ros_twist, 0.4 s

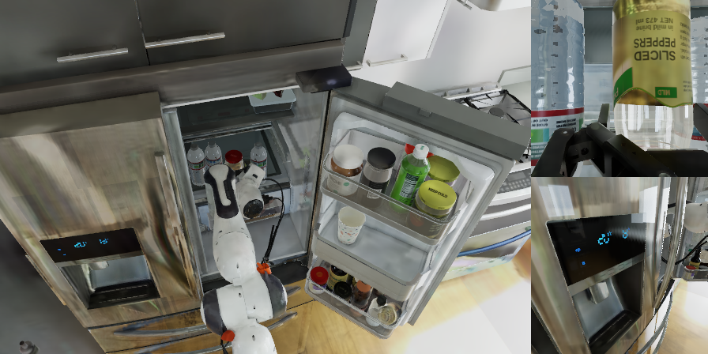R 867 -52 106, 94 5 -34, -6 100 1, 82. Camera -257 52 1235, 67 -13 -73, -20 -98 0

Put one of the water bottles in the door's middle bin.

twist: {linear: {x: -0.107, y: -0.048, z: 0.074}, angular: {x: -0.03, y: 0.08, z: 0.28}}
gripper: {position: 0.082}
